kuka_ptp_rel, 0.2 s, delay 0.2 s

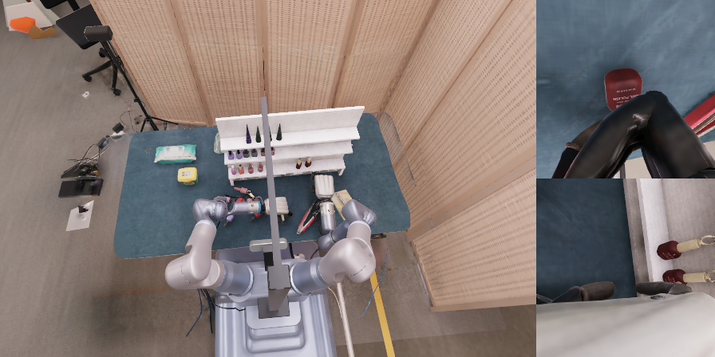R joints 47 -105 -14 -77 -37 108 -18, 438 -209 110, 52 50 -69, 82 -7 56, 23, tips -11 94 114, -30 116 140, -36 77 107, -45 70 82, -59 66 70. L joints -83 -119 42 -38 77 74 -16, 301 -69 14, -31 -30 -90, 16 -95 26, 21, tips -1 92 113, 17 114 143, 21 79 91, 37 76 80, 50 77 62. Camera -143 14 1289, 46 -1 -89, -4 -100 0

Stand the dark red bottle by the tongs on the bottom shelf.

R: PTP_REL {A1 0.04, A2 0.28, A3 -2.81, A4 0.61, A5 -2.01, A6 0.21, A7 -0.14}
R: GRIP(34.9)
R: SET_thumb({thumb_x -0.5, thumb_y -0.7, thumb_z 1.4})
R: SET_index({index_x -0.2, index_y 1.7, index_z 0.5})
L: PTP_REL {A1 -2.62, A2 2.84, A3 -1.19, A4 -6.23, A5 -0.57, A6 0.65, A7 2.51}
L: GRIP(27.7)
